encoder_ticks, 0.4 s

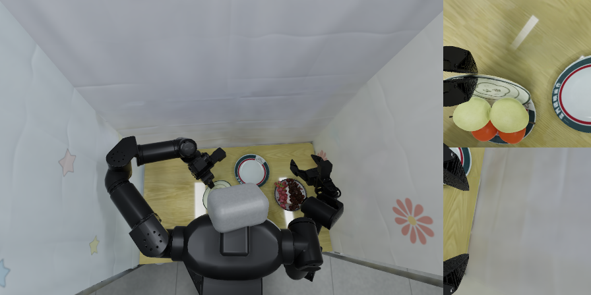R joints 18 -7 -28 -154 19 70 60, 380 -340 244, 80 21 -57, 26 -97 1, 92. L joints -88 43 -106 -112 140 60 42, 246 92 132, -22 -18 -96, -69 -67 28, 4. Camera 57 45 1373, 30 0 -95, 3 -100 1
2251,1974,1732,300,2261,2842,2730,92,1051,2540,840,776,3638,2728,2531,4

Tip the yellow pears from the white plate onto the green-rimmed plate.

2251,1974,1732,300,2261,2842,2730,92,1026,2550,835,783,3642,2748,2541,0
